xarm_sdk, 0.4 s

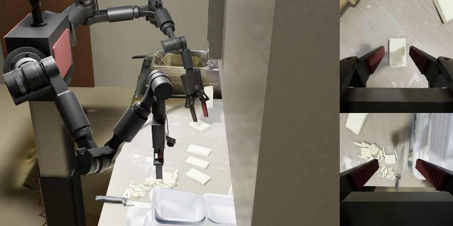R 441 -431 143, 1 2 -100, 1 -100 -2, 86. L 593 126 52, 24 -25 -94, -73 -69 -1, 61. Camera 537 -1775 1111, -4 88 -48, 100 5 0
right.set_servo_cartesian([441.1, -431.4, 143.3, -179.1, -0.6, 0.5])
right.set_gripper_position(850)
left.set_servo_cartesian([593.1, 125.7, 52.1, -179.5, -20.3, -46.7])
left.set_gripper_position(608)

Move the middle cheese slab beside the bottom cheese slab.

right.set_servo_cartesian([441.2, -431.5, 143.4, -179.1, -0.6, 0.5])
left.set_servo_cartesian([591.7, 125.6, 43.7, -179.4, -20.2, -46.6])
left.set_gripper_position(621)
